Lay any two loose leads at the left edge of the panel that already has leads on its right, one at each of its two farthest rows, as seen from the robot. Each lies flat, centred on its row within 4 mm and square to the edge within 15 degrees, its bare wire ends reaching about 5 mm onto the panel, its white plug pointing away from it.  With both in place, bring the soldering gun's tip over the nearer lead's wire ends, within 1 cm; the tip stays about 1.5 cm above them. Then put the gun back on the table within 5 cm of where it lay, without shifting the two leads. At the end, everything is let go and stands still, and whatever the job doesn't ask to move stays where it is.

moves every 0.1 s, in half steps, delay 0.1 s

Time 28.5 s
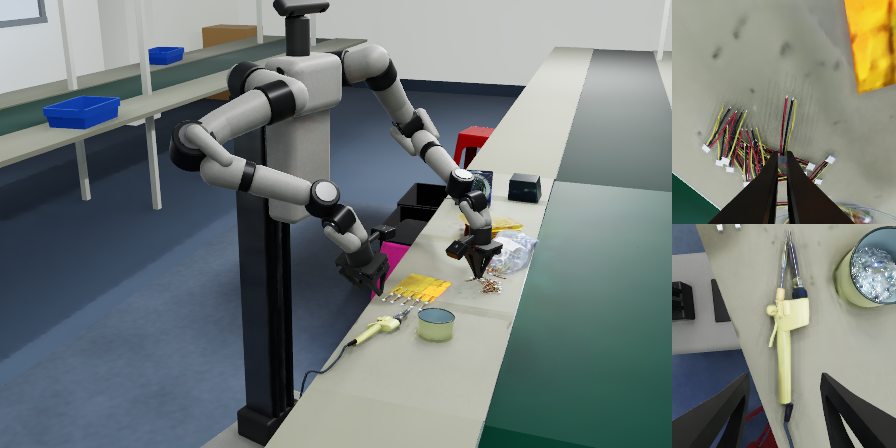C520 R521679624525591532577501436049e429593614 L593701693502600499435502576006e551614767

L460502552501476504495
L465498544499478503495
L473496538498480501495
L479498534498484501495
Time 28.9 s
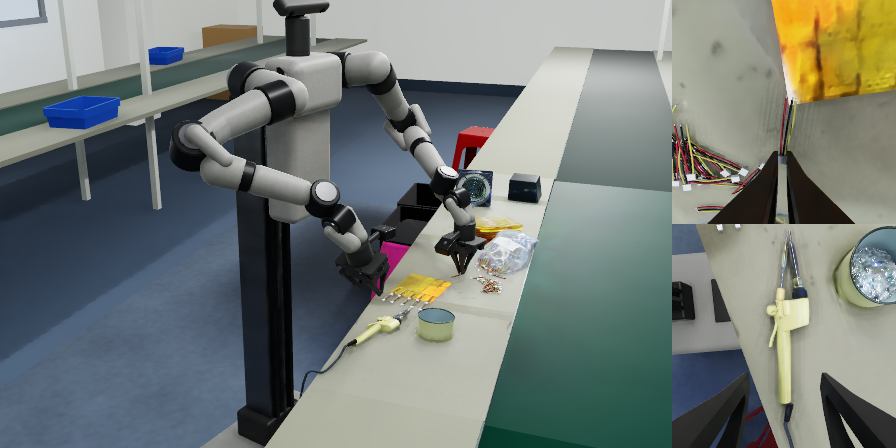C520 R521679624525591532577501436049e429593614 L584702702499600497423501564006e548613775

L489496520500490500495
L491496516500492500495
L489494512498492501495
L489496515500492500495
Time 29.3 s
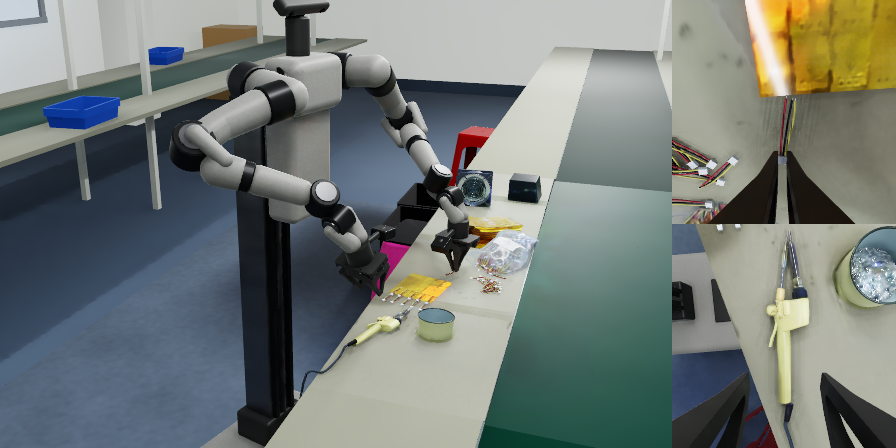C520 R521679624525591532577501436049e429593614 L581703706498600497419501559006e546612779

L493496515500492500495
L494496512500492500495
L495496513500492500495
L494496512498494501495
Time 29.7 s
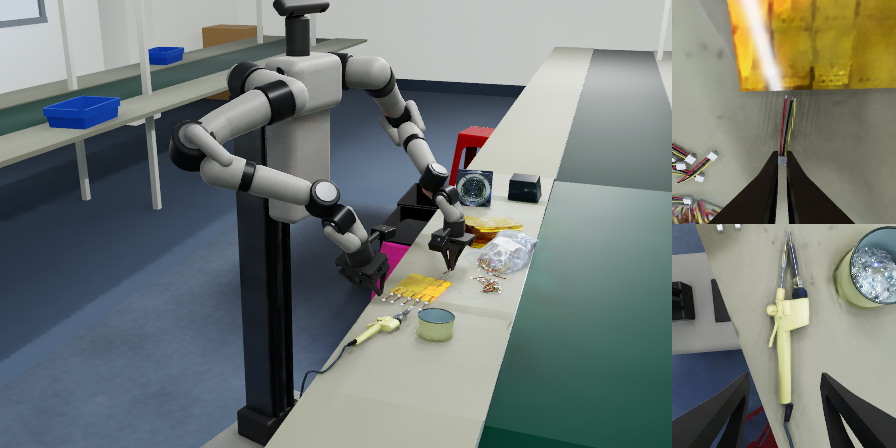C520 R521679624525591532577501436049e429593614 L579703709498600496416500554006e545611781

L496494508
L501494504
L503494501
L504494499
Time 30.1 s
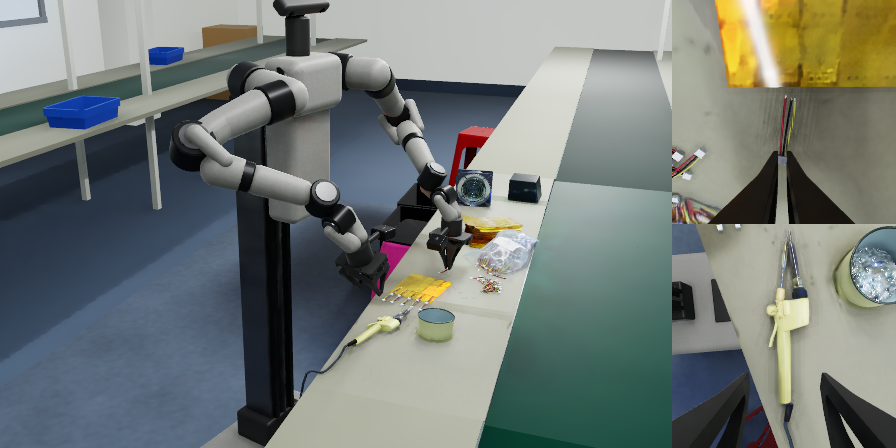C520 R521679624525591532577501436049e429593614 L577703710498600496415500553006e545610782

L504494499
L504494499
L504496499
L503496501
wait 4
L499504498500492500495
L495510496500486500495
L493514493500484500495
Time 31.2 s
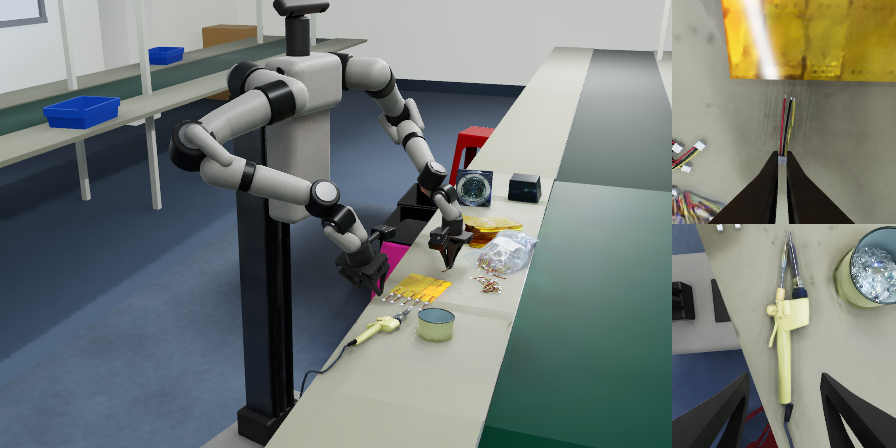C520 R521679624525591532577501436049e429593614 L578703711499600497413501550006e545610782

L487512492499490503495
L492510496
L497512502
L497514502
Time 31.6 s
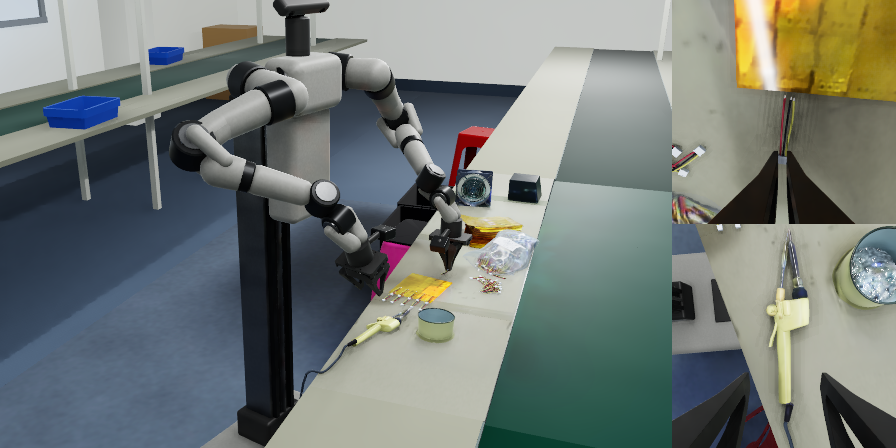C520 R521679624525591532577501436049e429593614 L577704710499600496410501545006e544613781

L497512499
L496508498
L496504498
L497504499
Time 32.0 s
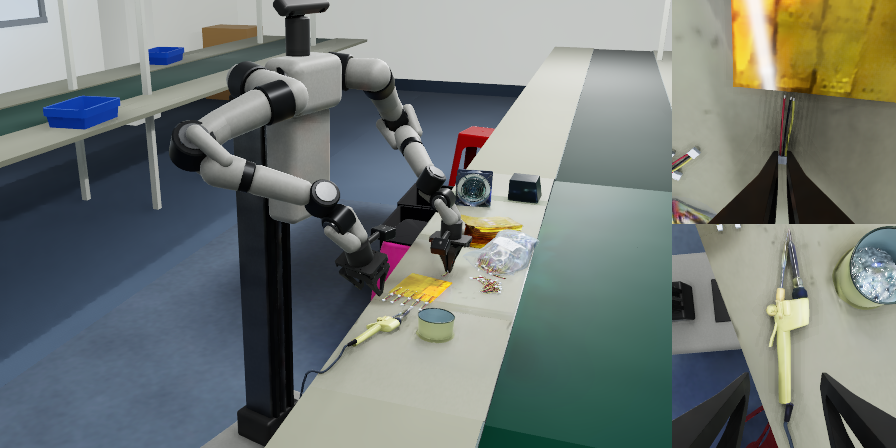C520 R521679624525591532577501436049e429593614 L578705710498600496410500544006e543614781

hold
L497504499
hold
hold
hold
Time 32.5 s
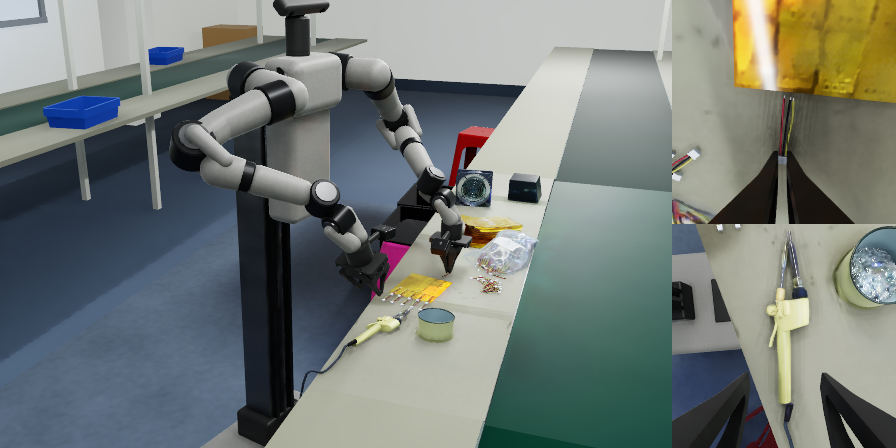C520 R521679624525591532577501436049e429593614 L578705710499600496410500544006e543614781

hold
L494498499
L488498496
L488498496
L492498498
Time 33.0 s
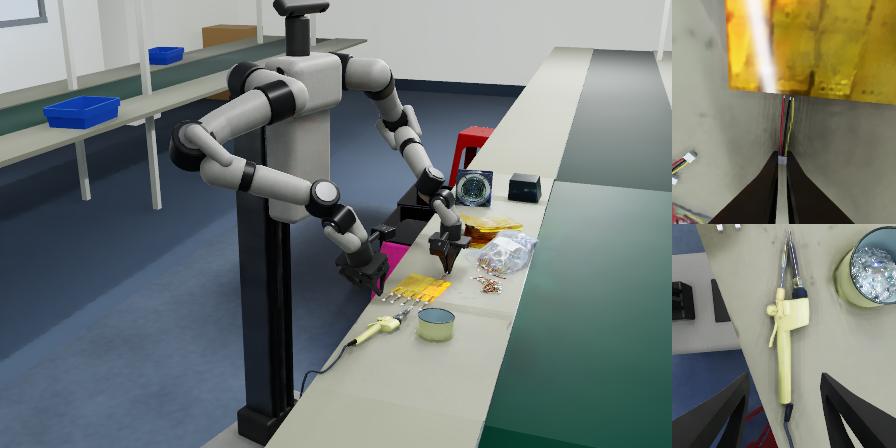C520 R521679624525591532577501436049e429593614 L577706710498600496410500544006e543614781

L498494497
L501494497
L499494498
L499494498
hold
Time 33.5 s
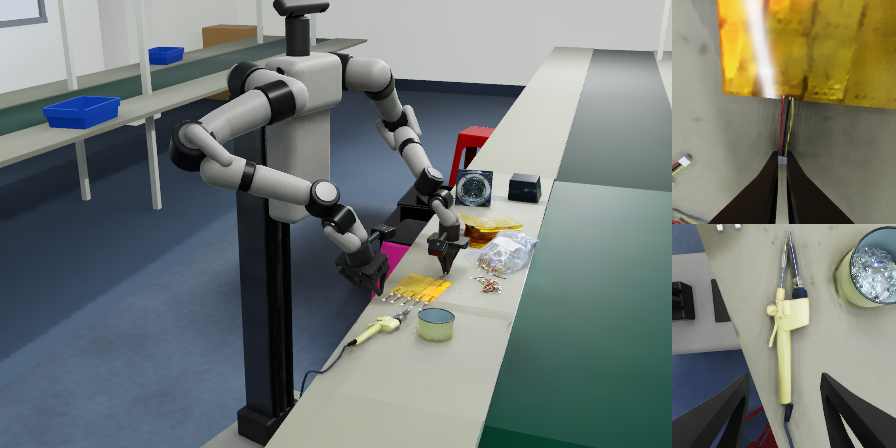C520 R521679624525591532577501436049e429593614 L576706710498600496410500544006e543614781

hold
hold
L502500499
L503502498
L504502499
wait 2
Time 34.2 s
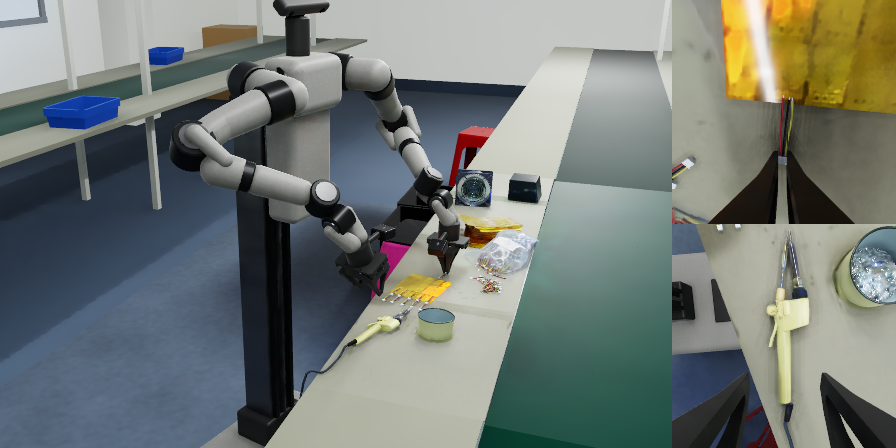C520 R521679624525591532577501436049e429593614 L576706709498600496410500544006e543614781

hold
L504502502
L506504505
L503502505
hold
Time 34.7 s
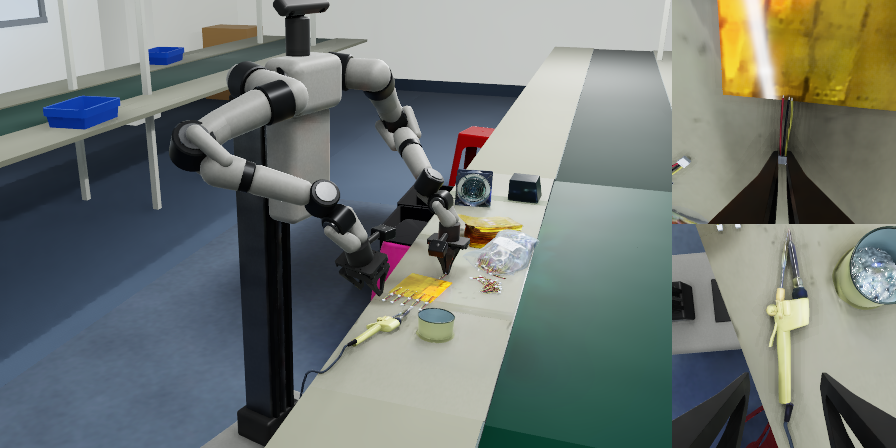C520 R521679624525591532577501436049e429593614 L576706710498600496410500544006e543615781

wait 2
L502496499
hold
L503498498
L505498497
L504498499
hold
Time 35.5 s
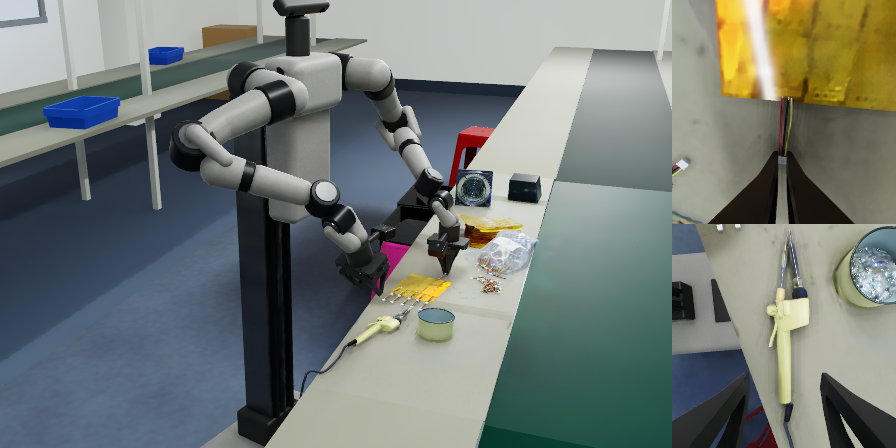C520 R521679624525591532577501436049e429593614 L576707710498600496410500544006e543615781

hold
hold
L503500498
L507498495
L505498497
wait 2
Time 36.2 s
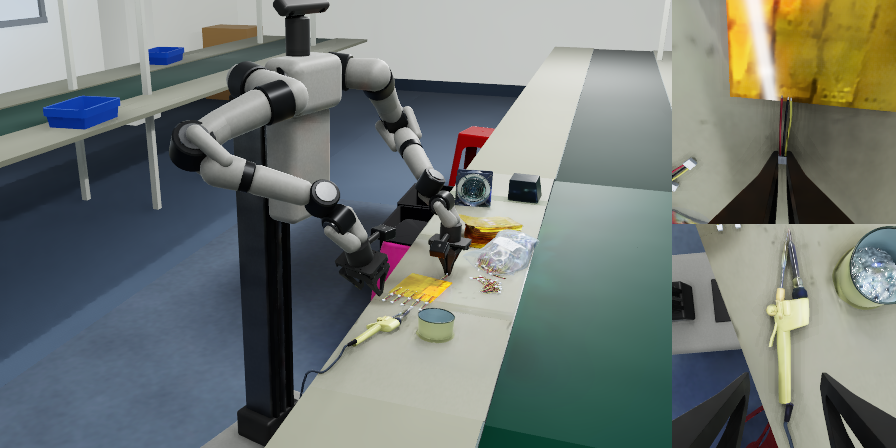C520 R521679624525591532577501436049e429593614 L577707709498600496410500544006e543615780

hold
L500498500500504500495
L500498500500508500495
L501500502502506499495
hold
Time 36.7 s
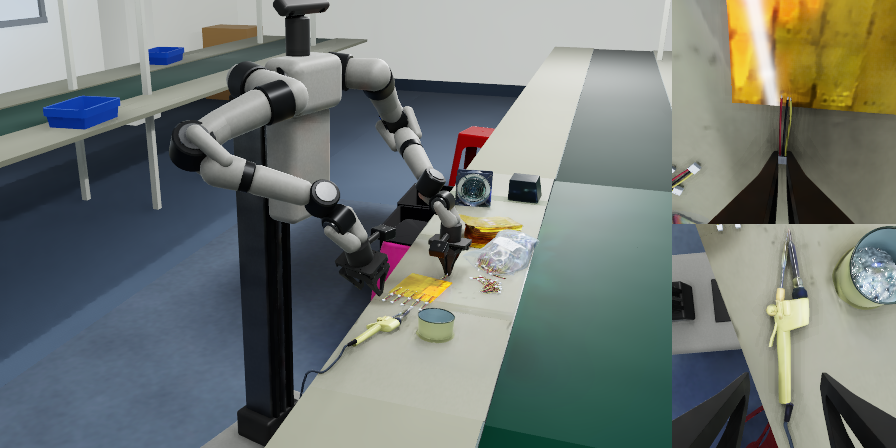C520 R521679624525591532577501436049e429593614 L577706708498600495411501546006e543615780

hold
L495500503
L495500503
hold
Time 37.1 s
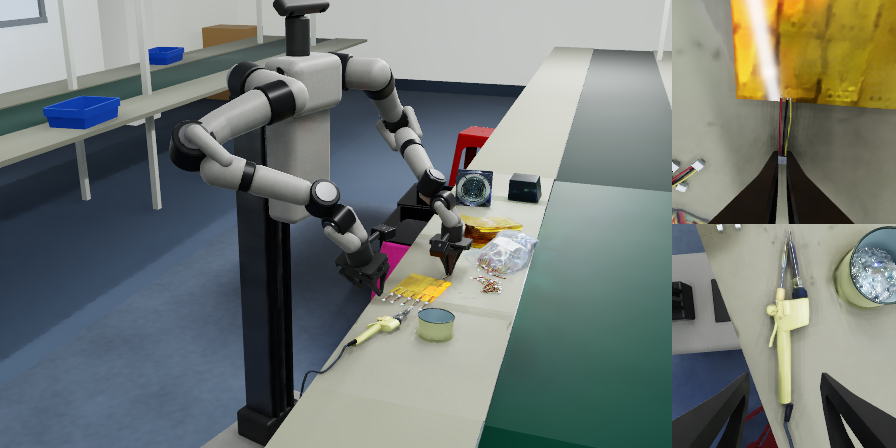C520 R521679624525591532577501436049e429593614 L578706709499600496412501547006e543615780

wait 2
L495498503
L490498507
L490500507
L492498503
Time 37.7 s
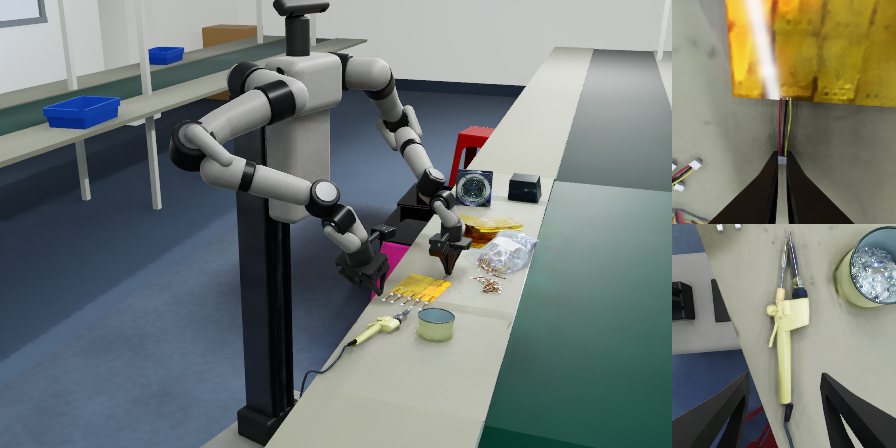C520 R521679624525591532577501436049e429593614 L577706709499600496412501547006e543614780

L495500503
hold
hold
hold
hold
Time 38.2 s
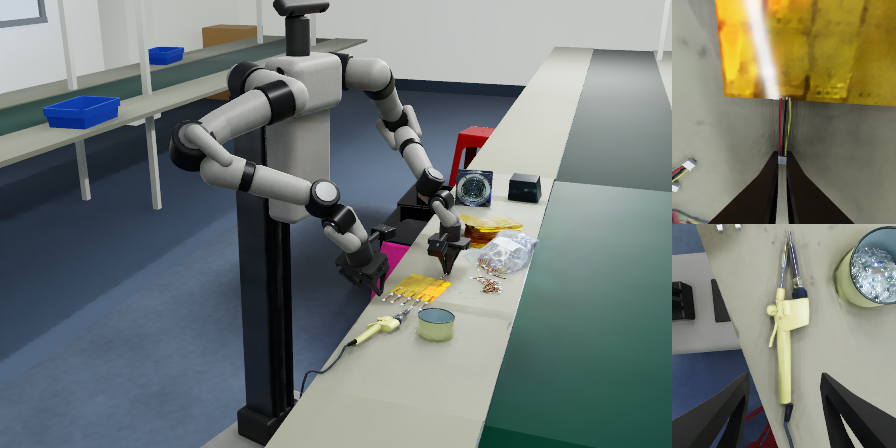C520 R521679624525591532577501436049e429593614 L577706710499600496412501548006e543614781

hold
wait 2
L500498500500500500514
L502498499500500500510
L502498499500500500507
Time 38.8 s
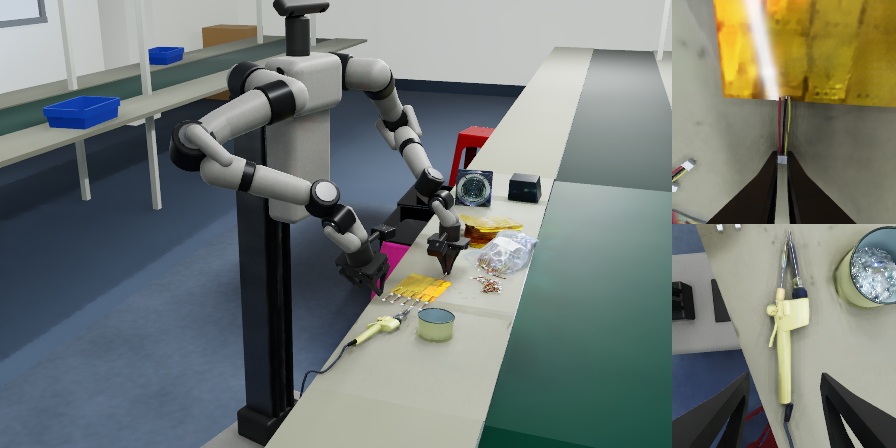C520 R521679624525591532577501436049e429593614 L576706710499600496412501547011e543614781

hold
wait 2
L501480497
L502462499
L512468489500512500500
